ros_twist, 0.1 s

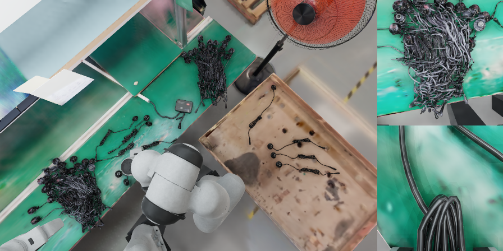R 332 2 152, -3 0 -100, 91 -42 -2, 43. L 307 397 453, 4 -3 -100, 0 -100 3, 78. Camera 226 -239 1246, 13 -10 -99, -59 -81 0

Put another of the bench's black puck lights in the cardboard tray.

right_twist: {linear: {x: -0.002, y: 0.005, z: 0.000}, angular: {x: -0.04, y: -0.01, z: -0.02}}
right_gripper: {position: 0.031}
left_twist: {linear: {x: 0.000, y: 0.000, z: 0.000}, angular: {x: 0.00, y: 0.00, z: 0.00}}
left_gripper: {position: 0.078}
